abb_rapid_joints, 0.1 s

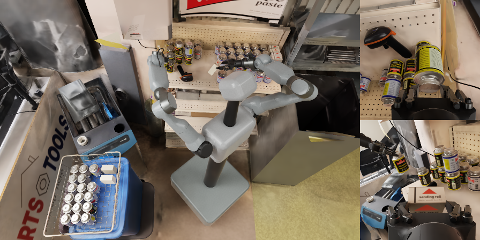R joints -24 -69 -13 129 135 -14 -40, 378 -301 201, 78 45 -44, 37 -89 -26, 75. L joints 99 75 -69 -72 53 -34 -26, 659 -39 221, 46 -56 -69, 78 63 0, 45. Camera -381 694 1503, 39 -33 -86, -65 -76 0
T_ROB_R: MoveAbsJ [-24.0,-69.0,-13.0,129.0,134.6,-14.5,-40.4], vmax, fine, tool0;
T_ROB_R: g_MoveTo 75.2;
T_ROB_L: MoveAbsJ [98.7,75.5,-69.4,-71.7,52.8,-33.6,-25.7], vmax, fine, tool0;
T_ROB_L: g_MoveTo 44.9;

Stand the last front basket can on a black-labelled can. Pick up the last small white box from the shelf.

T_ROB_R: g_MoveTo 33.7;
T_ROB_L: MoveAbsJ [103.8,80.3,-70.4,-60.9,58.1,-33.6,-36.2], vmax, fine, tool0;
T_ROB_L: g_MoveTo 0.0;
